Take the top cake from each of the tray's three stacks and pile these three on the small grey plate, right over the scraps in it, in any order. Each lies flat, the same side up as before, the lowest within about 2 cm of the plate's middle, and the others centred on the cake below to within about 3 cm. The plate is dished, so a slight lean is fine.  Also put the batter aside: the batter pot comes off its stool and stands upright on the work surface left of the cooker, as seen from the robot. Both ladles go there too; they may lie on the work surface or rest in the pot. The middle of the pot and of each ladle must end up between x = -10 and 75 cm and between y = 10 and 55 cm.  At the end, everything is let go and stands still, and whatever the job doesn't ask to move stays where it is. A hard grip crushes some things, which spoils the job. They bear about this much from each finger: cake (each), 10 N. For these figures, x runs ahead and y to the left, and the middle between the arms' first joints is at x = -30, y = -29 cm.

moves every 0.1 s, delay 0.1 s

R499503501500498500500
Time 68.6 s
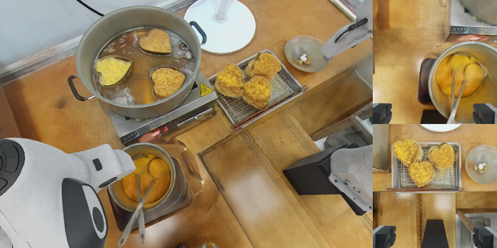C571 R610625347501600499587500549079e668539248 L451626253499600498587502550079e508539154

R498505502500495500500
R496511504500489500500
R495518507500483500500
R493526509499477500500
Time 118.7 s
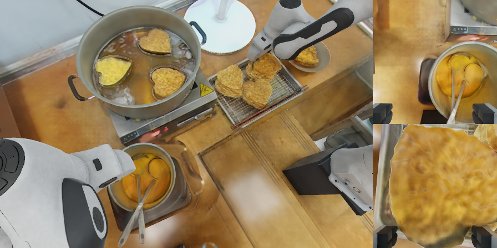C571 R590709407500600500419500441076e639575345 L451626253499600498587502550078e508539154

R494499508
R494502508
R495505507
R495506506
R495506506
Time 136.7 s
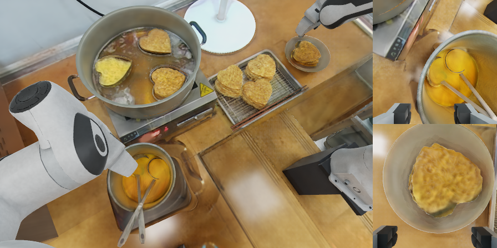C571 R642698431501600500417500444076e669574344 L452644275516598485578478441042e487533188

L499508515499512496500
L499508514499511496500
L499507513498510496500
L499506511498507496500
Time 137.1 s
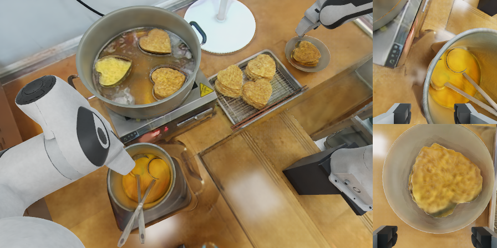C571 R642698431501600500417500444076e669574344 L452646277516597483571477433042e486533192

L499504509499504497500
L500503508499502498500
L500502506
L500502506
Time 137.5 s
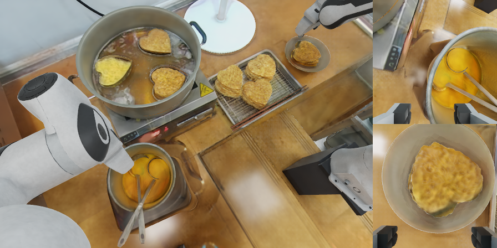C571 R642698432500600500417500445076e669574344 L452647278517597482568476431042e485534194

L500502506
L500502505
L500502504
L500501502
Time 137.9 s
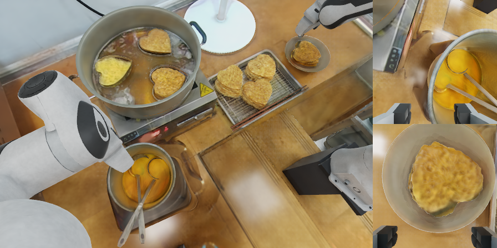C571 R642698432500600500417500445076e669574344 L452647279518597482568475431042e485534195

L500501501
hold
hold
hold
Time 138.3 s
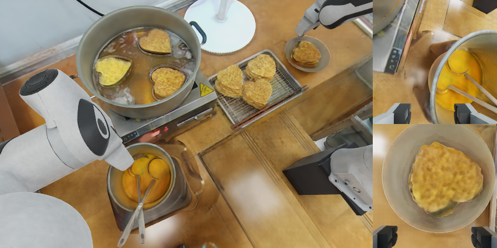C571 R642698432500600500417500445076e669574344 L452648280518597481568474431042e485534197

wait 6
L501504498
L502509497
L503519496
L504527494
L504526496
L503527497
L503524498
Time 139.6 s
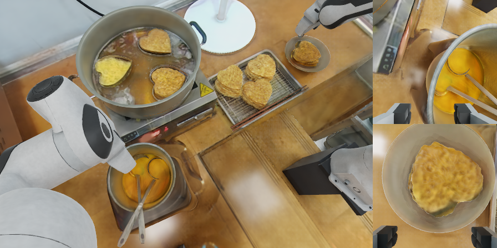C571 R642698432500600500417500445076e669574344 L453653278519596480567472432042e484535199

L503522499
L503520499
L502516499
L502515499
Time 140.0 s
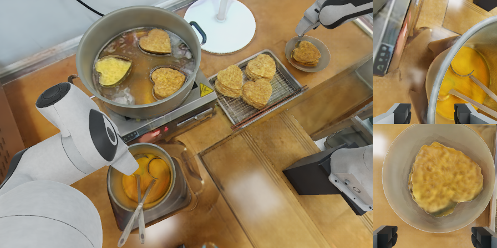C571 R642698432500600500417500445076e669574344 L454657278519596480567472432042e484535201

L502515499
L503515499
L503515499
L503512500
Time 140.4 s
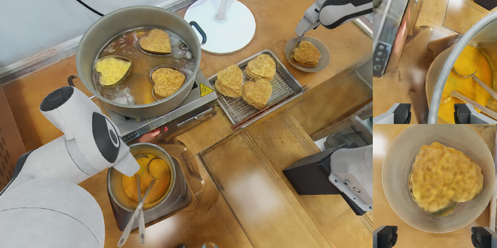C571 R642698432500600500417500445076e669574344 L454660277519596480567472432042e483536202

L502510500
L502508501502500501460
L501507501502500501460
L501506501502500501473
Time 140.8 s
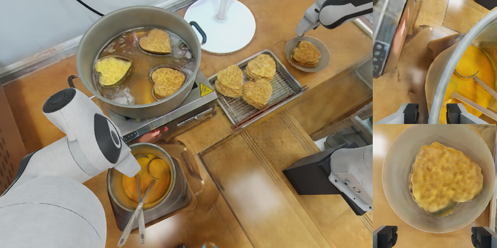C571 R642698432500600500417500445076e669574344 L454661277519596480568472432006e483536203

L501506501502501501494
L501506500501501501494
L501505499501500501494
L502505498
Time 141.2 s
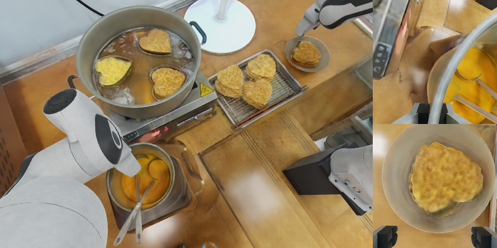C571 R642698432500600500417500445076e669574344 L454661278518597482568474431005e483536203

L502504497
L502504496
L502504496
L502504496
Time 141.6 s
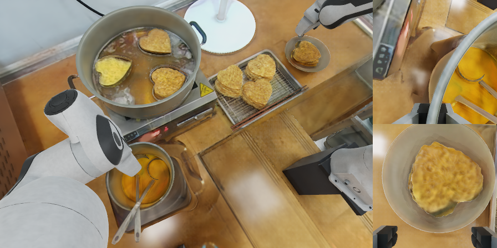C571 R642698432500600500417500445076e669574344 L454661278518597483568475431005e483536203

L502503496
L502503496
L502503496
L502503496
L502503496
L502503496
L502503496
L502503496
L502499495497500498495
L502494495496500498495
L502486495495500496495
L502477495493500494495
L502473496493500494495
L500470499494500494494
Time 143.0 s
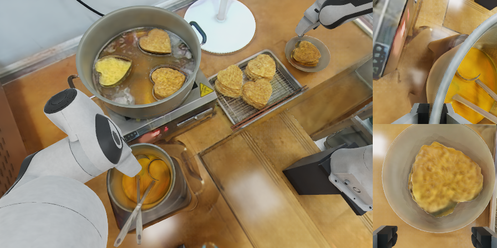C571 R642698432500600500417500445076e669574344 L455661276520596478567470432006e483536203

L498471502496500496493
L497473505498500497493
L496474506
L496475506
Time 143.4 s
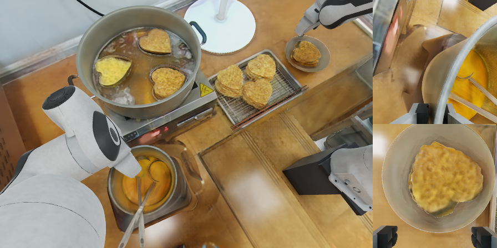C571 R642698432500600500417500445076e669574344 L456660276522594476566467432007e483536203

L495475506
L495475506
L496477504
L499483500
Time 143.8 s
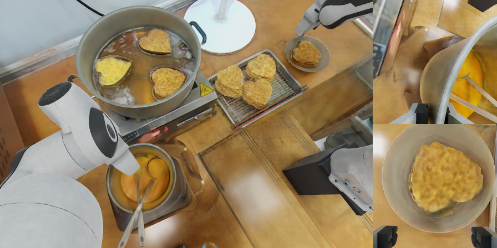C571 R642698432500600500417500445076e669574344 L454656278522595476566467432009e483536202

L502490496
L503497495
L503501495
L502503497
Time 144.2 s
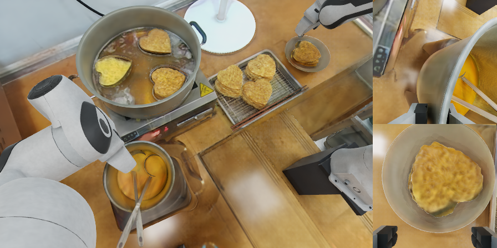C571 R642698432500600500417500445076e669574344 L454653278524594476565466433010e484535201

L501503498
L501503498
L501503499
L500503499
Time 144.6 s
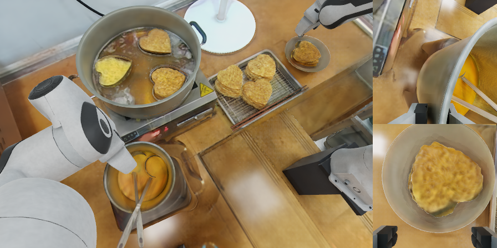C571 R642698432500600500417500445076e669574344 L455653277524594475565465433010e484535201

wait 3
L499501502
L499501502
L499501502
hold
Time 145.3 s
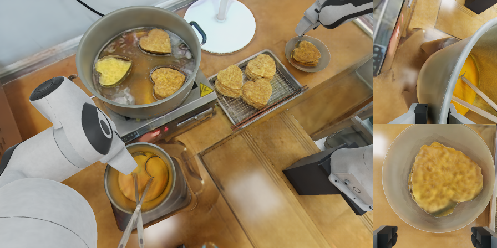C571 R642698432500600500417500445076e669574344 L455653277524594475565465433010e484535201

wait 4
L495499502
L490497504
L478493510
L467489515
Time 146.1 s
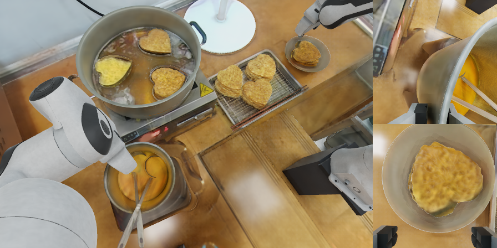C571 R642698432500600500417500445076e669574344 L454653277524594476566466433010e483536201

L456489520
L450491522
L457494519497502499490
L457497520496503499490
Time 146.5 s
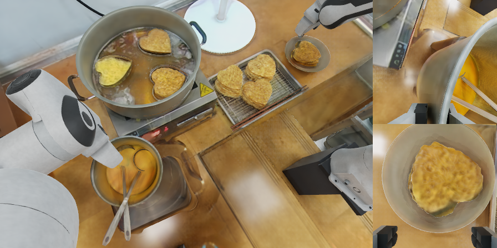C571 R642698432500600500417500445076e669574344 L442651282523595479566469432010e481537205

L456499521496504499490
L458499520496504499490
L455498521496503500490
L452498521496503500490
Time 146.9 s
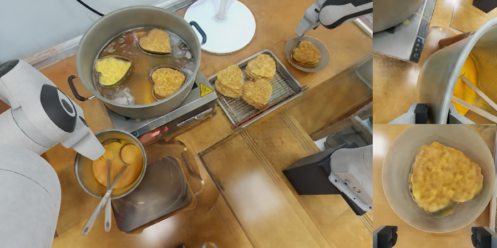C571 R642698432500600500417500445076e669574344 L431651287523595478565468431010e477540212

L455497520496503500490
L453497521496504499490
L452497521496504499490
L455497520496504499490
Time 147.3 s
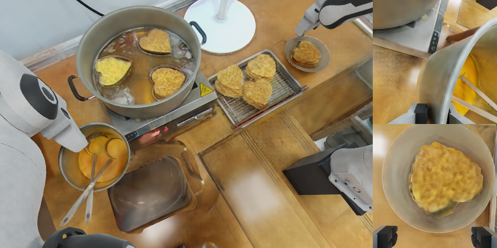C571 R642698432500600500417500445076e669574344 L420651293522595478563468429010e472545219

L454498521496503499490
L452499522496503500490
L456500521496503500490
L458510521496503499490
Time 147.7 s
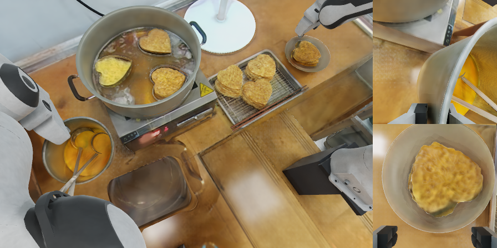C571 R642698432500600500417500445076e669574344 L407651298522595477562468428010e466551226

L460519519496503499490
L468520516496503499490
L478529512497502499490
L486535509497501499490
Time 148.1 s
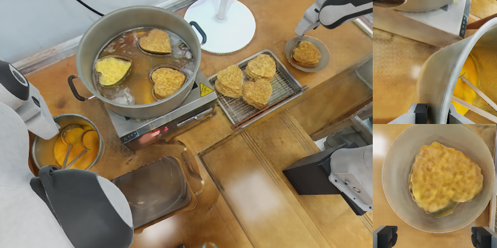C571 R642698432500600500417500445076e669574344 L398658301521595475561468427010e461558232

L492529507
L494533507
L495537507
L495530507
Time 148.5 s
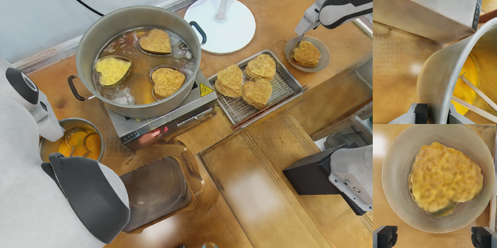C571 R642698432500600500417500445076e669574344 L397669302521594473560466428010e458564237

L495534506
L495537505
L495530505
L495535505
